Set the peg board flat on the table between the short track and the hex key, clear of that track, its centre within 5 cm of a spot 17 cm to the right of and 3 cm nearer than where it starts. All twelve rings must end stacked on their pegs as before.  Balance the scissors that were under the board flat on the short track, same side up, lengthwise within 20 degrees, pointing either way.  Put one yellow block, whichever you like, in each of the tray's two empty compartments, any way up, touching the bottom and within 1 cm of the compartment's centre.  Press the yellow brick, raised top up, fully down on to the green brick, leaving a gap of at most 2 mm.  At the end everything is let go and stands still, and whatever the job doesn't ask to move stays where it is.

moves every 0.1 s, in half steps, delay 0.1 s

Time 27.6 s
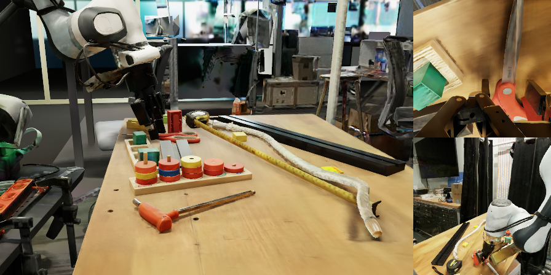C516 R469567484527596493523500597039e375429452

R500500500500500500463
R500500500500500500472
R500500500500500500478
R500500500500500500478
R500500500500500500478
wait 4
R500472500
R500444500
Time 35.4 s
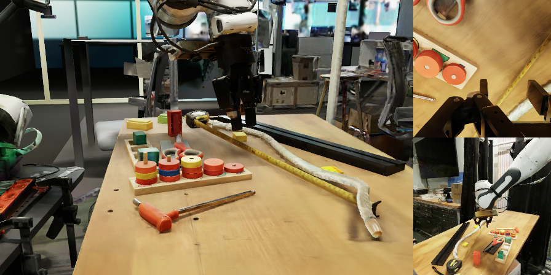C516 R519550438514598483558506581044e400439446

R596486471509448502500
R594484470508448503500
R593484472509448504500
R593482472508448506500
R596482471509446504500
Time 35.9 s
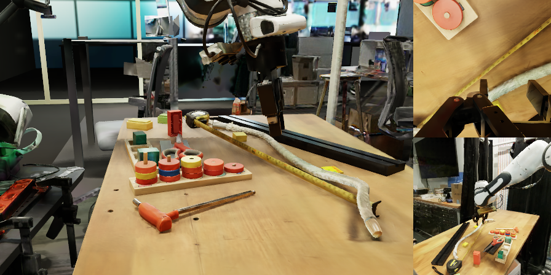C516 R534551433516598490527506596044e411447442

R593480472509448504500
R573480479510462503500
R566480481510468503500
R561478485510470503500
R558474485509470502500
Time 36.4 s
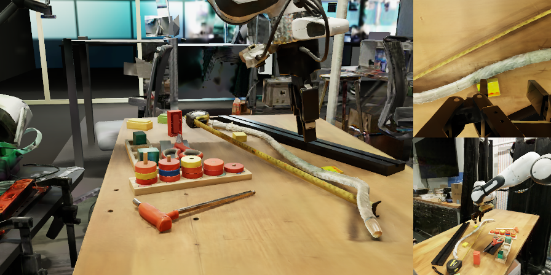C516 R547552428515599495500505600044e420457437

R552474486510476500500
R545474486510480500500
R538474488510484500500
R534472490510484500500
R532470491510486500500
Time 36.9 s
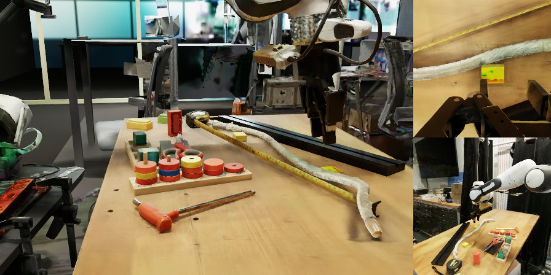C516 R553553426513599498485504599044e426465435

R530470490510486500500
R530470490510488497500
R524470491510490497500
R519470491510494497500
R512470494510496497500
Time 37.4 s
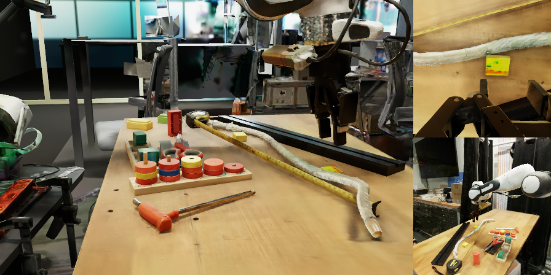C516 R557553425512599499478504597044e429471434

R509468494510498497500
R505468496508498499500
R505468496508500499500
R504472495508500499500
R502482497
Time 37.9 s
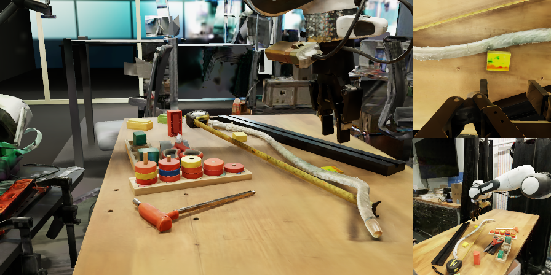C516 R558550424513599502477501597044e430472433

R501494498
hold
R499504504
R499504504
hold
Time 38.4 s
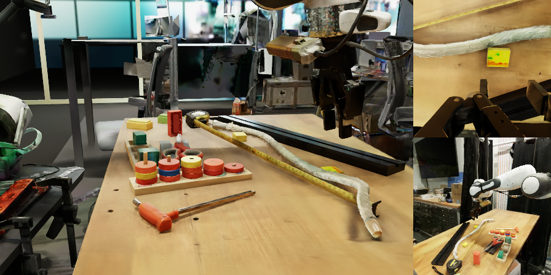C516 R558549424513599504477499597044e430472432

hold
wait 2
R501528498498502503500
R500552497496504505500
R500556497496504505500
R504560495495504504500
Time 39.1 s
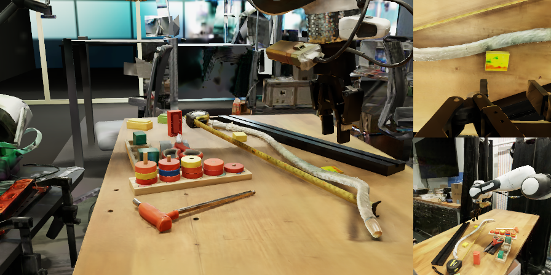C516 R558552425511599505477498597044e430474432

R509552492494504501500
R513544489494504498500
R514536491494504498500
R513530489494504498500
R513522489494504498500
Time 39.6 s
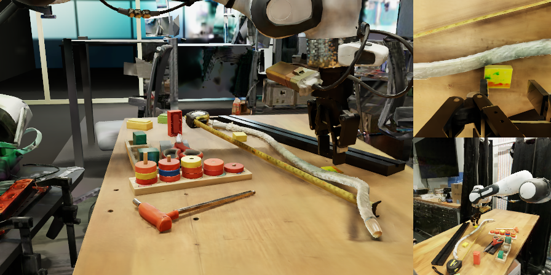C516 R557562425509599505477497597044e432478432

R514518488492504497500
R516518489494504495500
R514520491494504495500
R513522489492504497500
R511518488492504497500
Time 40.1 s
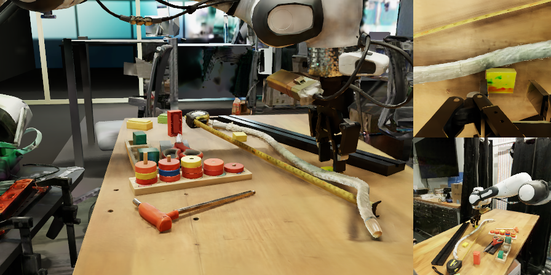C516 R558565425509599505477497597044e433480432

R510514490492504497500
R510514490494504498500
R510514490494504498500
R510514490494504498500
R507514490494504498500
R506514492494504498500
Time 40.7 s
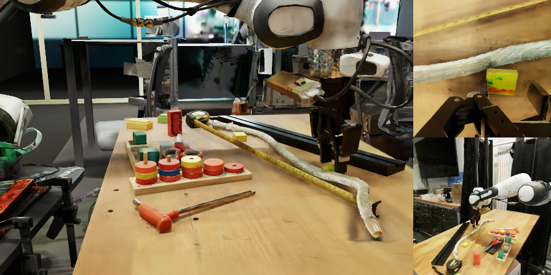C516 R558565425509599505477498597044e433481432

R505512494
R504512495
R502512494
R502512494
R502512494
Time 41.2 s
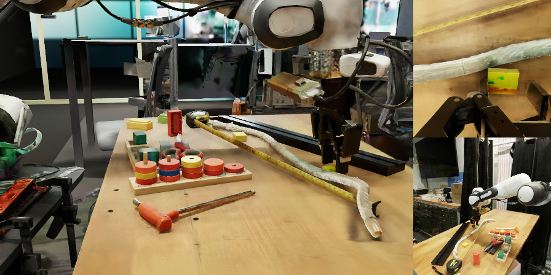C516 R559566425510599503478499598044e433481433

R501502496
R500492497
R498492499
R498492499
R498492499500500500460
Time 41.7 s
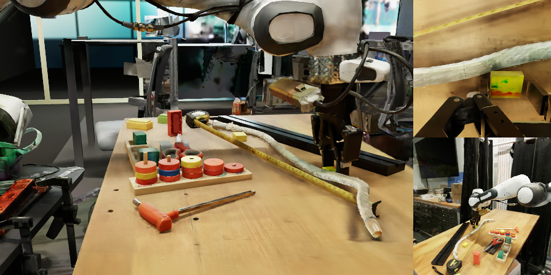C516 R559568424510599502479500598044e434482433

R498492499500500500460
R497494500500500500460
R496496499500500500467
R497496500500500500467
R497496500500500500467
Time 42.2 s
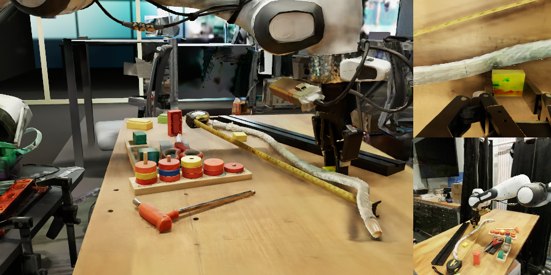C516 R560568424510599502479500598033e434482433

R496496502
R496496502
R496496502
R494498501
R494468501
R494438501
R469406505
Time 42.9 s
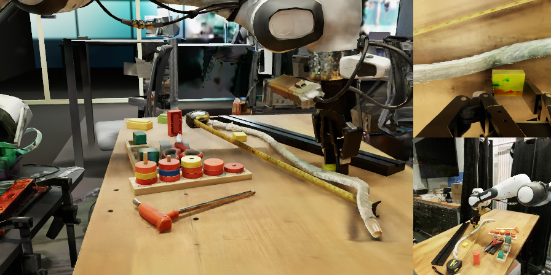C516 R560566424511599502479501598033e433480433

R440388511502498504490
R408410517502496507490
R387440519502496507490
R376468523505496506490
R401488524506498505490
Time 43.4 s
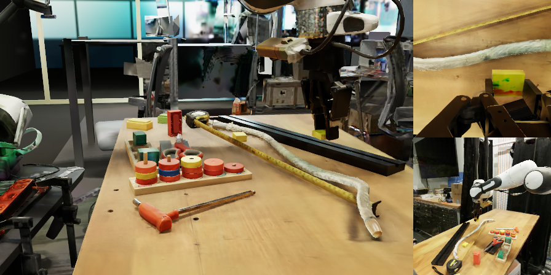C516 R552549425511599500478503597033e425465434

R401498526508498503490
R400502531507496500490
R393502533507496500490
R413498530507496500490
R413494530508496499490
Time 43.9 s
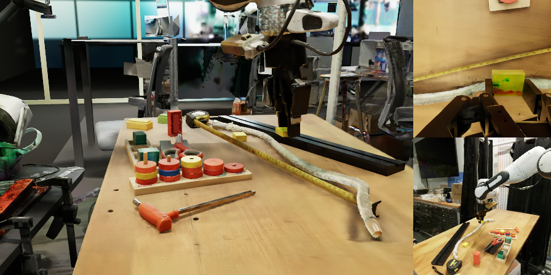C516 R535549427509600499477503597033e414450435

R410492531507496498490
R403492533507494498490
R423492527507494498490
R421490529507494498490
R419490530507492498490
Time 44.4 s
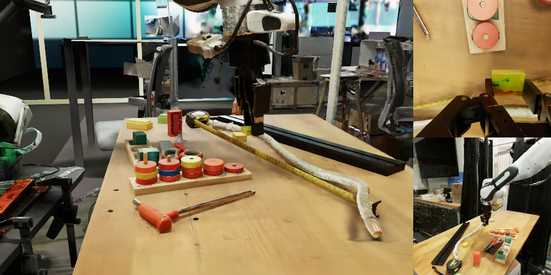C516 R520549430509600499477502597033e402441437

R410492531507492498490
R428490527507492498490
R425488527505494496490
R423488527505494496490
R413490530505492496490
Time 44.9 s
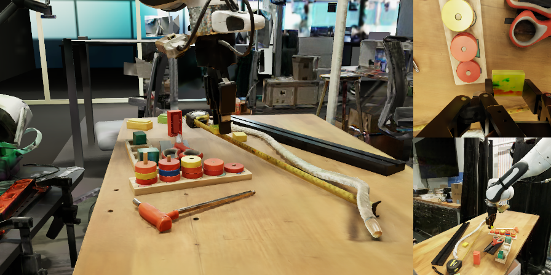C516 R505549432508600500476502597033e391434440

R433488527505492496490
R431488526505492496490
R427486525504494495490
R418488527504494495490
R438488524504494495490
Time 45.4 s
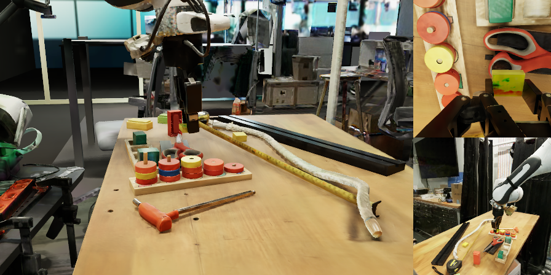C516 R490550435508600501475501597033e379430444

R435492524504492495490
R438496527504492495490
R441500526504492495490
R448498526504494495490
R462494524504494495490
